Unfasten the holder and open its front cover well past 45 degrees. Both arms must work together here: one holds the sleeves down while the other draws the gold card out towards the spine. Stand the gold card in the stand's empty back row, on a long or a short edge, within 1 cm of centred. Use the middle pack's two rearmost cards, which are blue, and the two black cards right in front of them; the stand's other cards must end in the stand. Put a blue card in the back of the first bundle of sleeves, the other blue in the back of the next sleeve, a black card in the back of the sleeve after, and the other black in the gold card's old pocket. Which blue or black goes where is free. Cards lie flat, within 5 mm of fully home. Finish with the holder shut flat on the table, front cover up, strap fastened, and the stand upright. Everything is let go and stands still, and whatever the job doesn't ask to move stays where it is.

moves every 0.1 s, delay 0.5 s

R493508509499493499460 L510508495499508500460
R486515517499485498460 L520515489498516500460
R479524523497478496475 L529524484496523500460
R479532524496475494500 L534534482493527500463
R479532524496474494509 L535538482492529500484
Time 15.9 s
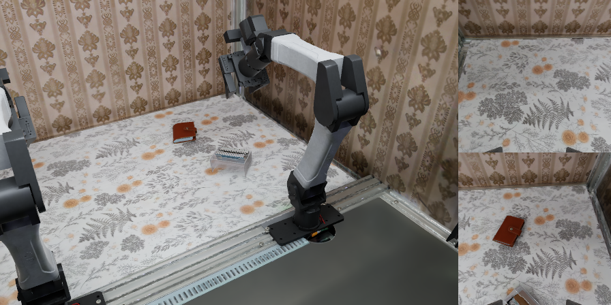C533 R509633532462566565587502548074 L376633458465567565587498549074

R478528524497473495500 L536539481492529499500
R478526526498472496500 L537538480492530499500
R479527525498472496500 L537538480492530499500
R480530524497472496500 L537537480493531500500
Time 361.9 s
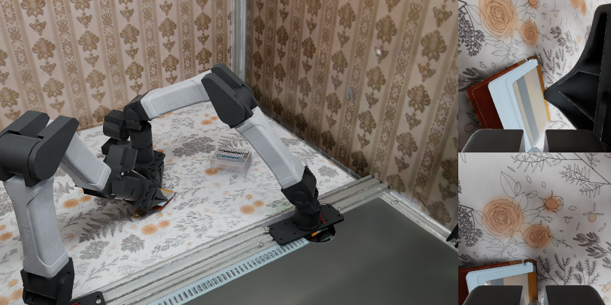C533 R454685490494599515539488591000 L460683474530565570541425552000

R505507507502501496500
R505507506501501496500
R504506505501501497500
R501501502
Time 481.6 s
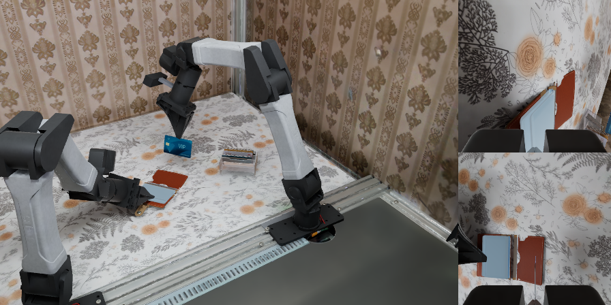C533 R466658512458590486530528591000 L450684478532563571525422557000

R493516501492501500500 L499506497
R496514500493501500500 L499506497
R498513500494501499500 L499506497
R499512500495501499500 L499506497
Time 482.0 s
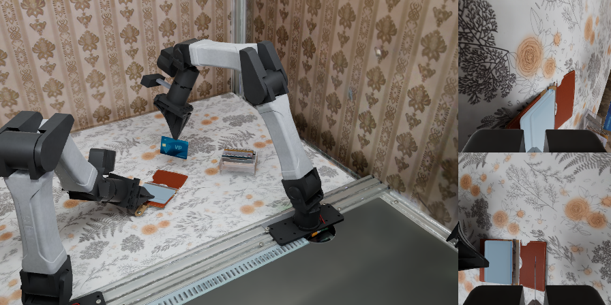C533 R464659512457589483531532590000 L450684478532563571525422557000

R500513500495501499500 L499506497
R500514500495501499500 L499506497
R500514500495501499500 L499506497
R501512500496501499500 L499506497
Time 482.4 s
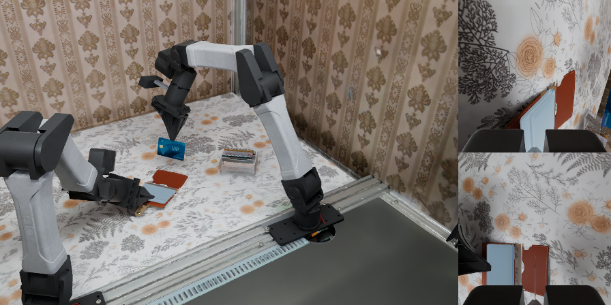C533 R462660512457588481531534589000 L450684478532563571525422557000

R501509501497501499500 L499506497
R501504501 L499506497
R501503501 L499506497
R501502500 L499506497
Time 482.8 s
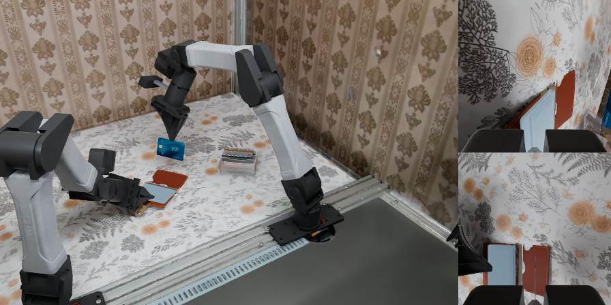C533 R461660512456588480531535588000 L450684478532563571525422557000

L499506497
L499506497
L499506497
L499506497
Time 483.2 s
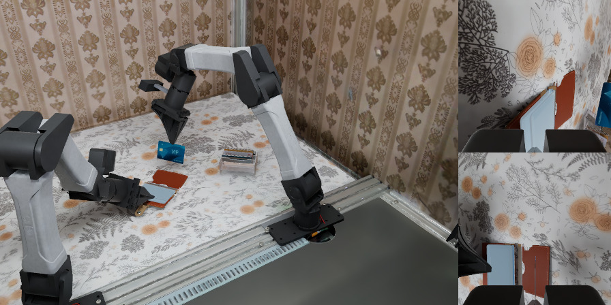C533 R461663512457587478532538587000 L450684478532563571525422557000

L499506497
L499506497
L499506497
L499506497
L499506497
L499506497
L499504497
L499501497
L500499497
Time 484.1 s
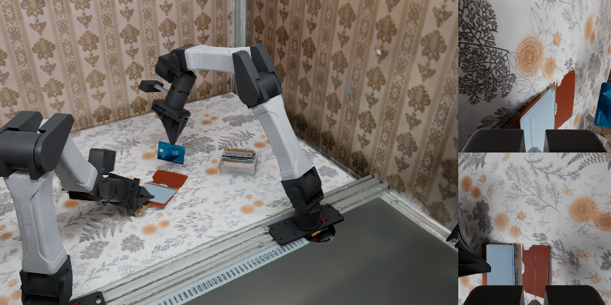C533 R462663512457587477532538587000 L450684478532563571525422557000

L500497498
L500495499
L501492500
L500491498500499501524
L500487499502499500524
L500480503505499500519
L499485500503499500500
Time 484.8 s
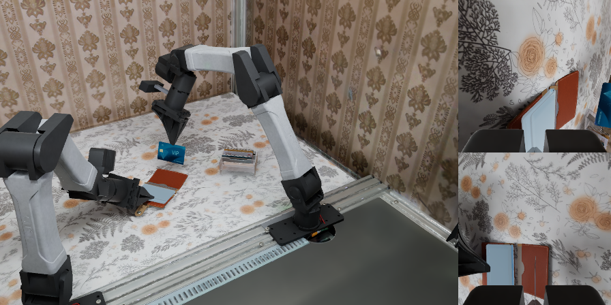C533 R462663512457587477532538587000 L450684478532564570525423559000

L497483499504496500500
L495482498504493500500
L496483501504494500500
L498483506504495499500
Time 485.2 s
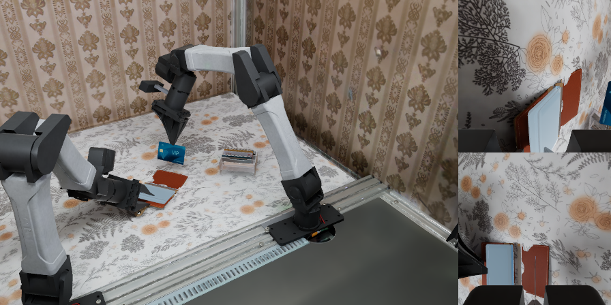C533 R462663512457587477532538587000 L450685476532566568526425561023

L500483509505496499500
L500484509505496499500
L500484509505496499500
L499484509505496499500
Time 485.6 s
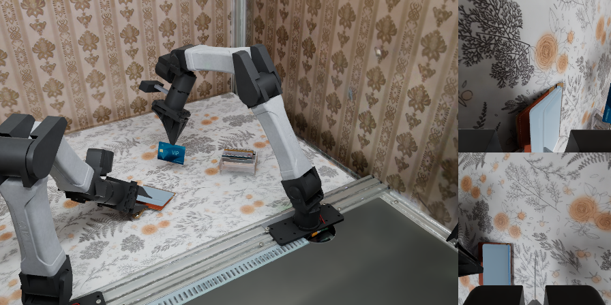C533 R462663512457587477532538587000 L449684473530568567526426563022

L500484509505497499500
L501485509505498499500
L504485508505500498500
L505487506504501497500
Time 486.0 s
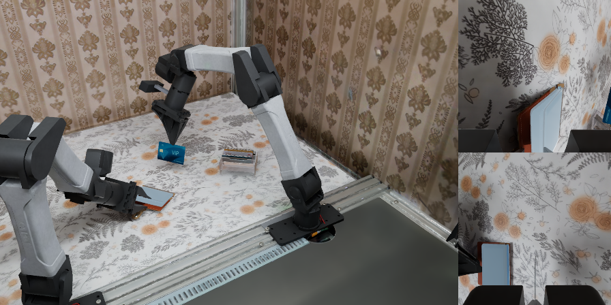C533 R462663512457587477532538587000 L448684472529568567525427564022

L505489505503501497500
L505491505503501498500
L504493505502501499500
L503494504
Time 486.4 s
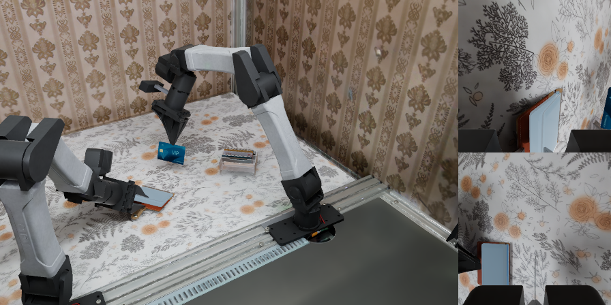C533 R462663512457587477532538587000 L447683473525568569524427564022

L501495504
L501495504
L501496503
L501497502
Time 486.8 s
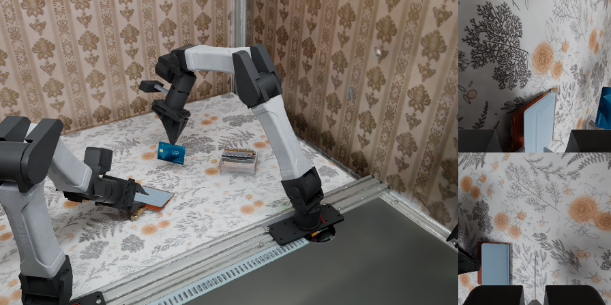C533 R462663512457587477532538587000 L447682473525567570523426563022

hold
hold
hold
hold
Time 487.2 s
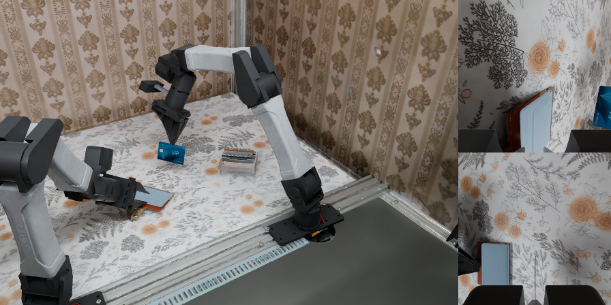C533 R462663512457587477532538587000 L447681474525566571523425562022

hold
hold
L499501500500501500500
L499502501
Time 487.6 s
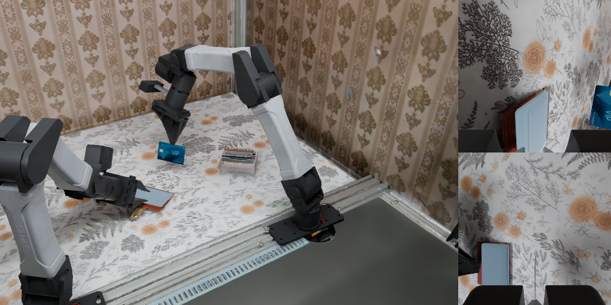C533 R462663512457587477532538587000 L448680475526565571522424561022

L499503501
L499504502500502500500
L498505501
L498505501
L498507502
L498507503
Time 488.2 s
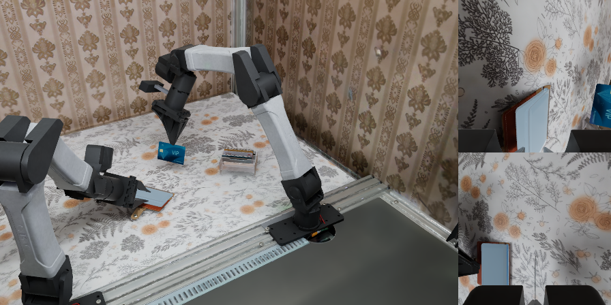C533 R462663512457588477532538587000 L448680474527565571522424562022

L499507504
L499509504
L499510505
L499510505
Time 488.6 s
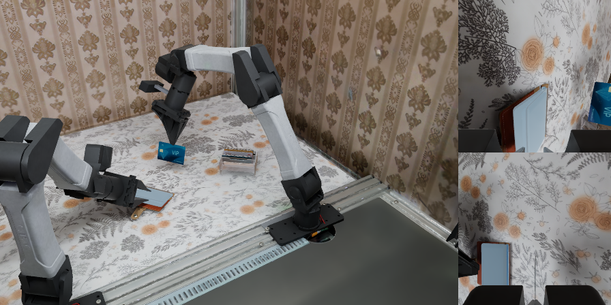C533 R462663512457588477532538587000 L448680475528565571523424561022

L500510505
L500509504
L500510503
L499510501
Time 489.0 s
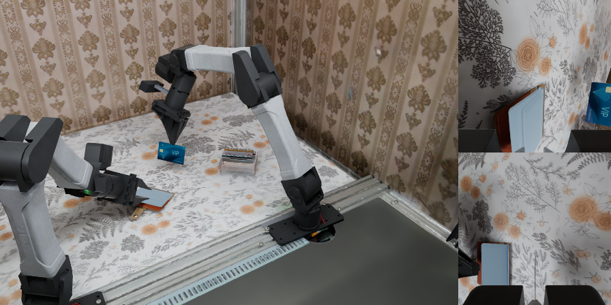C533 R462663512457588477532538587000 L449679476529564571523424560022

L499510501
L499510500
L498510500
L498508500
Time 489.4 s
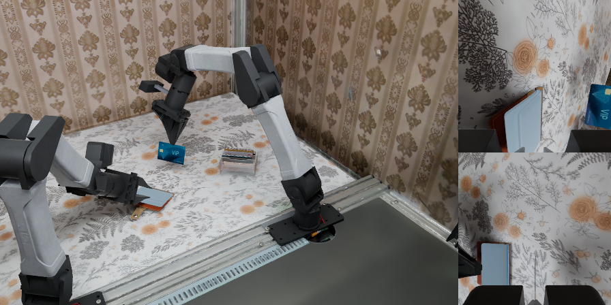C533 R462663512457588477532538587000 L449679477529564571523423560022

L499505500
L499503500
L499502500
L499502500
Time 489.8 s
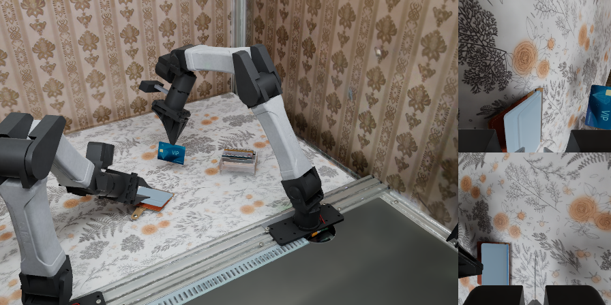C533 R462663512457588477532538587000 L449680477529565571523424560022

hold
hold
hold
hold
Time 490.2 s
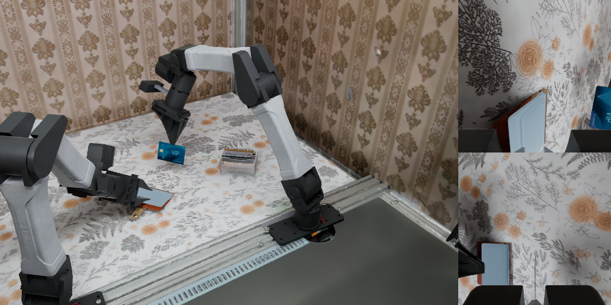C533 R462663512457588477532538587000 L449681477528565570523424561022

hold
L499501497
L498501495
L497501493
L497501491
L497501491
L497501491
L497502491
L497503492
L498503495
hold
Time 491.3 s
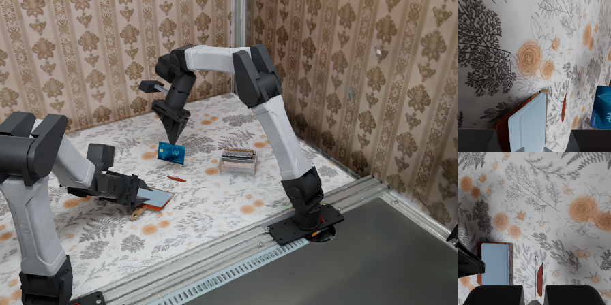C533 R462663512457588477532538587000 L449682477528565570524424561022

hold
hold
L500499501
L500500502
L500500503
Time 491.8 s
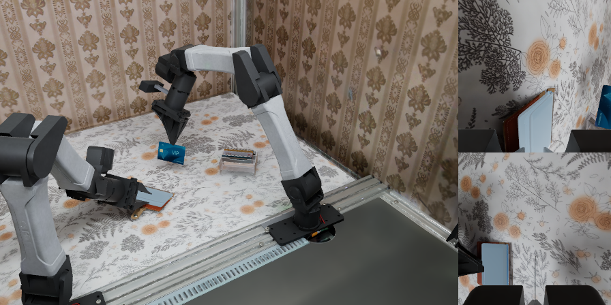C533 R462663512457588477532538587000 L448683476528566570524425562022

L501501503
L501501503
L501501504
L502501505
L503501506
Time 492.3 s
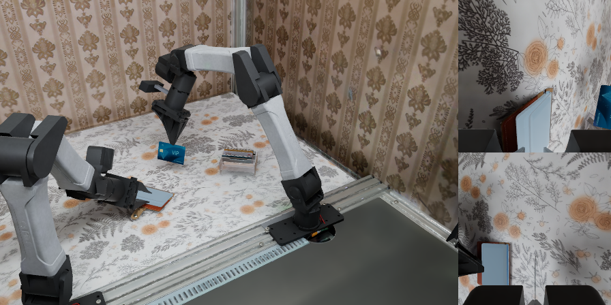C533 R462663512457588477532538587000 L448683476528565570524424561022

L503501507
L503501508
L504500508
L504499508
L503498508
L503498508
L503498508
L503498507
L501499505
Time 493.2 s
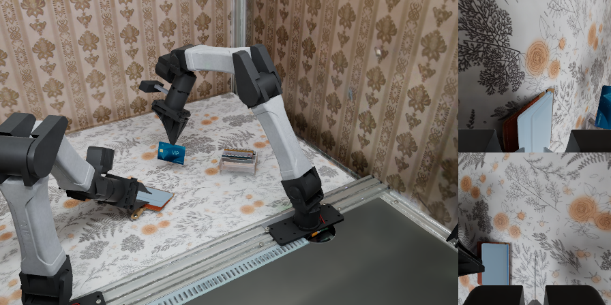C533 R462663512457588477532538587000 L448683476528566570524425561022

hold
hold
hold
hold
hold
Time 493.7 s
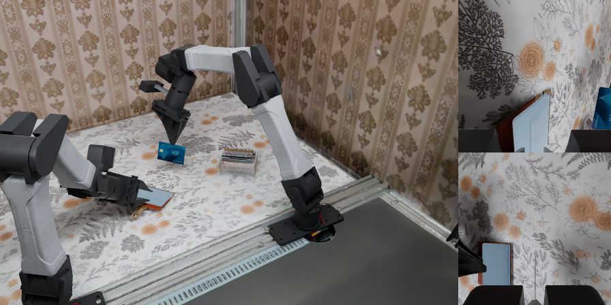C533 R462663512457588477532538587000 L449682478528565570524424561022

L501498502500500500507
L502496504500500500507
L502494505
L503494505
L504494506498500501510
L506492509495500502510
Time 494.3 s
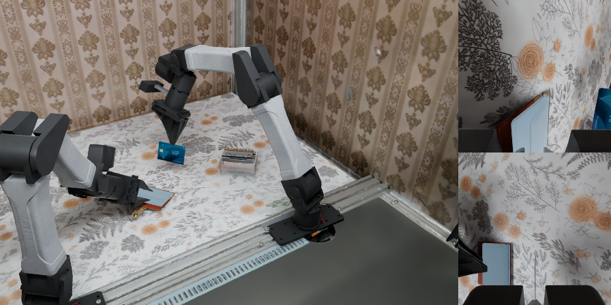C533 R462663512457588477532538587000 L449683478528565570524424561024

L507490511495500502505
L507489513495500502500
L506489512495500503500
L506489511494501503500
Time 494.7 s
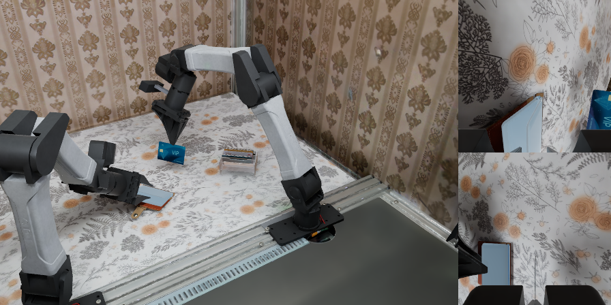C533 R462663512457588477532538587000 L449681480528566570524425561032

L507490512495501503500
L507490514495501503500
L508494514494501503500
L508496515494501503500
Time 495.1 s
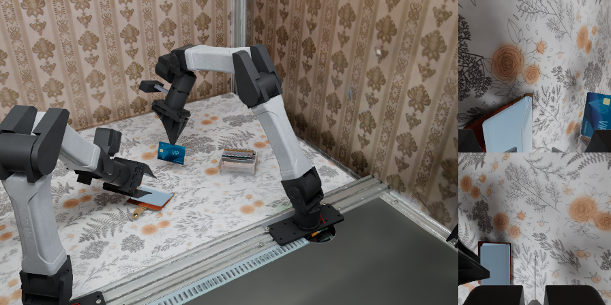C533 R462663512457588477532538587000 L450678484526571565525430567041

L508499516495500503500
L508500516495500503500
L508503514494500503500
L507505512495500502500
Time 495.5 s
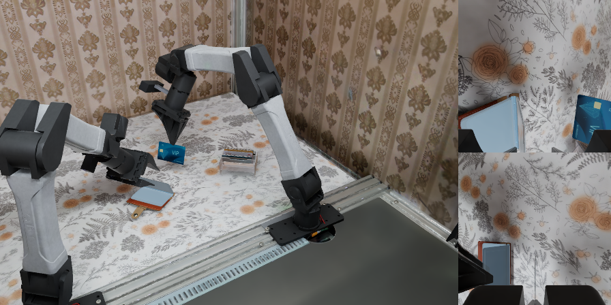C533 R462663512457588477532538587000 L452674488524577559527436572041

L506505510496500502500
L504505505497500501500
L504505503497501501500
L504506503497501501500
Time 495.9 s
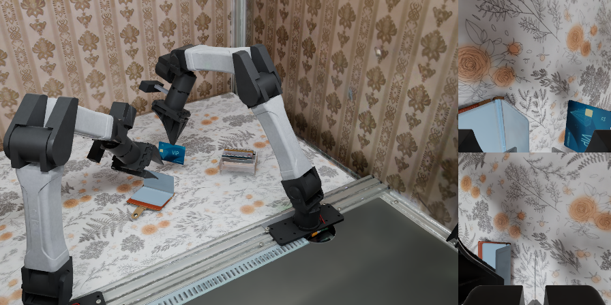C533 R462663512457588477532538587000 L454674494522582553529443577041

L505507504496501502500
L506507504496501502500
L505506503497501502500
L504504501
